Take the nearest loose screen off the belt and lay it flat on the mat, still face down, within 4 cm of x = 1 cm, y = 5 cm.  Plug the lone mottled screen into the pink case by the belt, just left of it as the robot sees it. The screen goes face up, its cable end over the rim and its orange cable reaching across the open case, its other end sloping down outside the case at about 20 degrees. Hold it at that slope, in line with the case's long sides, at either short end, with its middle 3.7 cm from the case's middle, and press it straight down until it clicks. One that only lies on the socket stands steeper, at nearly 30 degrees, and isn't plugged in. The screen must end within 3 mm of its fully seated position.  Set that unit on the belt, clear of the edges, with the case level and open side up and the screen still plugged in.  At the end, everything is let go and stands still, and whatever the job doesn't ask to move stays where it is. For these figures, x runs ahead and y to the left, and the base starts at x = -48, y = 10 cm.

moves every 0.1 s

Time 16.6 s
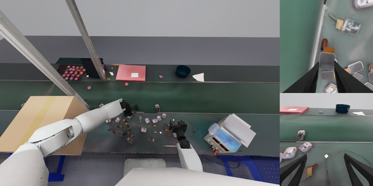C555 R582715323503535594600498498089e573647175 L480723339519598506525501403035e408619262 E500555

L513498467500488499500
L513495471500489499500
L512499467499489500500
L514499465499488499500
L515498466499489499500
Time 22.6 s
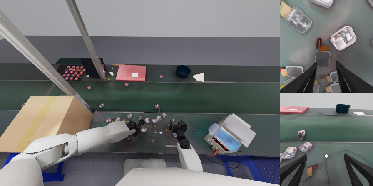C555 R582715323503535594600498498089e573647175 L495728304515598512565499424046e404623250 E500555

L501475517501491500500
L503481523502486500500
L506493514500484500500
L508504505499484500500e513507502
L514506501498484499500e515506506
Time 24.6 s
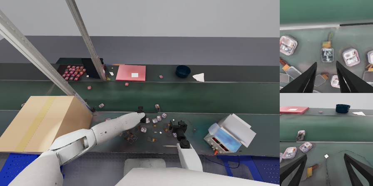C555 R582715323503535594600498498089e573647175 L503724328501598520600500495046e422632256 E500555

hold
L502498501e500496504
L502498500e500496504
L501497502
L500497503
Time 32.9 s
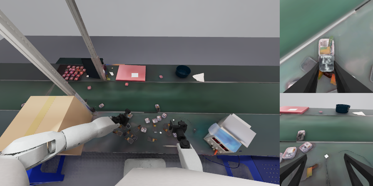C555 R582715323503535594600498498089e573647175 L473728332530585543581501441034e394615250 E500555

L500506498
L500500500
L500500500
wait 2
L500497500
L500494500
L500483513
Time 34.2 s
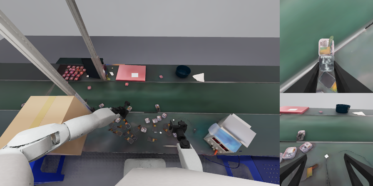C555 R582715323503535594600498498089e573647175 L472722349530586542581501441034e398613258 E500555

L506498536e521507515
L503498537e521507514
L501497524
L500502517499500501490
L501505516
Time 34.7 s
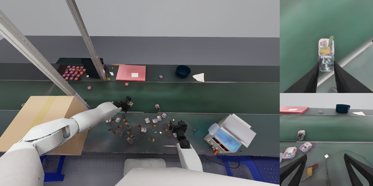C555 R582715323503535594600498498089e573647175 L473723361530586541581500441034e406616264 E500555

L498507518
L502502517
L502500515
L501500512
L500500508
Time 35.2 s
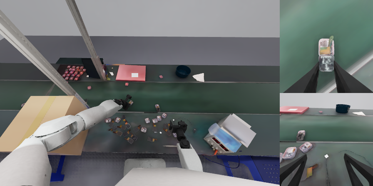C555 R582715323503535594600498498089e573647175 L473726367529587541581500441034e411617267 E500555

L500502504
L500504502
L500505501
L500504501
L500502501
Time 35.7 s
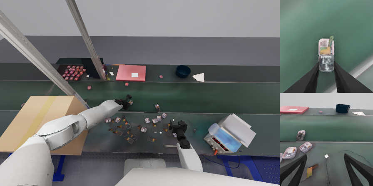C555 R582715323503535594600498498089e573647175 L473728368529586541581501441034e413618268 E500555

hold
hold
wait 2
L500501500
L500503500
L500504499
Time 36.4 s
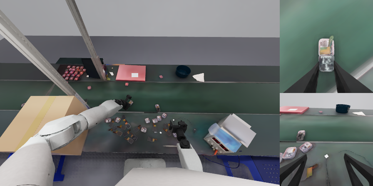C555 R582715323503535594600498498089e573647175 L473729368529586541581501441034e414618268 E500555

L501504499
L501504500
L501503500
L500500500
L500500500
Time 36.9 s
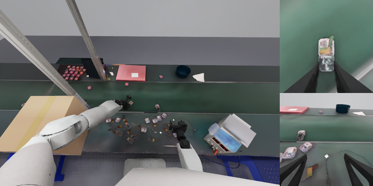C555 R582715323503535594600498498089e573647175 L473730368530586541581500441034e415619269 E500555

L500499499
hold
hold
L498499499
L499499499
hold
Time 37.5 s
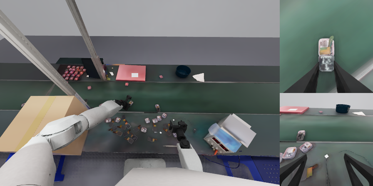C555 R582715323503535594600498498089e573647175 L473730368530586541581500441034e415619268 E500555

L499499499500500499527
L499498499500500499527
L498486498499500500519
L499472498
L491466494
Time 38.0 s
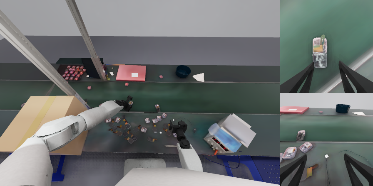C555 R582715323503535594600498498089e573647175 L475726364531587539580499440059e411617267 E500555

L483464495
L479467490
L479470486
L487481492e481492486
L494491498e493498492
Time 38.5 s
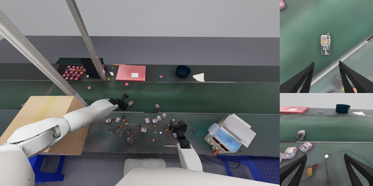C555 R582715323503535594600498498089e573647175 L467713361530586541581500441059e398611261 E500555

L498500499
L503501496
L502499499
L502497501
L502497501
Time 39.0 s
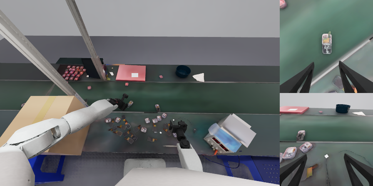C555 R582715323503535594600498498089e573647175 L467713361529586541581501441059e398611261 E500555

L501498500
hold
hold
hold
hold
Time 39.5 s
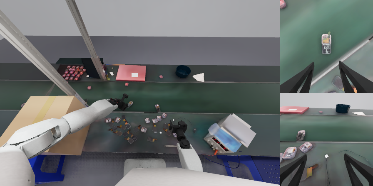C555 R582715323503535594600498498089e573647175 L467713361530586541581500441059e398611261 E500555

hold
hold
hold
hold
hold
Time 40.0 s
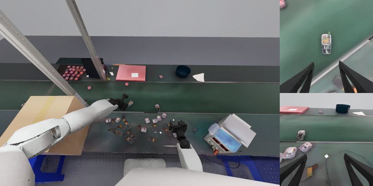C555 R582715323503535594600498498089e573647175 L467713361530586541581500441059e398611261 E500555

hold
hold
hold
hold
hold
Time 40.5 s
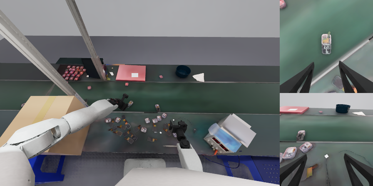C555 R582715323503535594600498498089e573647175 L467713361530586541581500441059e398611261 E500555

done
